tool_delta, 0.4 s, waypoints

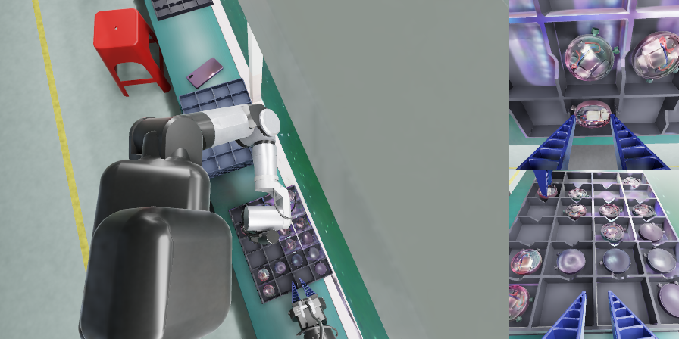R 150 965 -166, -27 56 78, 93 -5 37, 26. L -28 980 21, -19 98 -7, 35 0 -94, 41. Camera 1007, 0 97 25, 100 0 0

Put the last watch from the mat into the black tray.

R501500501500500500499 L500500503500500499515
